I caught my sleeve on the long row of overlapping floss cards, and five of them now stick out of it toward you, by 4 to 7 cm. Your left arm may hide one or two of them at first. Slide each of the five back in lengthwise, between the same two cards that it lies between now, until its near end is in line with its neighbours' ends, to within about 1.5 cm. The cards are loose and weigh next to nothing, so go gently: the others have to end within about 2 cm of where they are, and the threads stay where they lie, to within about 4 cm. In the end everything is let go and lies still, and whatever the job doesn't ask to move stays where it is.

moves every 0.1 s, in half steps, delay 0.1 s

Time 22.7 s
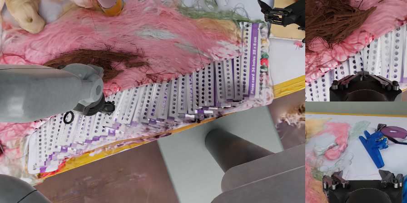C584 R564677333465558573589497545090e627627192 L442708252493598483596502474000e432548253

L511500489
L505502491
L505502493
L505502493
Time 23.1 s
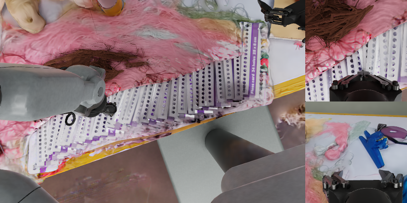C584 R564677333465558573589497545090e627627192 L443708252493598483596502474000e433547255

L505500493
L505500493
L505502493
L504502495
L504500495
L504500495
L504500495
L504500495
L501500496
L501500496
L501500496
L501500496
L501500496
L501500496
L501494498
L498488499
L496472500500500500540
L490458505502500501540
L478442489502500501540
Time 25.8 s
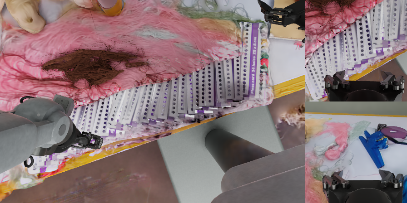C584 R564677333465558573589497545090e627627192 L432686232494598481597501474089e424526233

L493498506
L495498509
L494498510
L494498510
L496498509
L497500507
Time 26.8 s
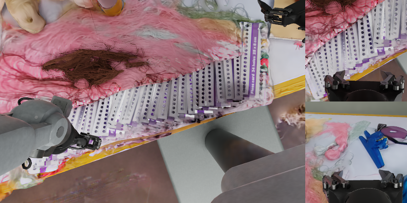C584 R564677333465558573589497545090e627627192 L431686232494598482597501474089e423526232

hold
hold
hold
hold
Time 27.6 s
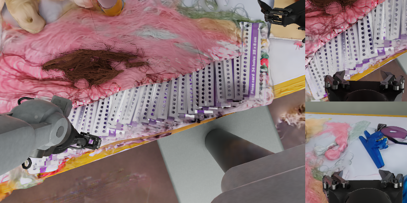C584 R564677333465558573589497545090e627627192 L431686232494598482597501474089e423526232

done
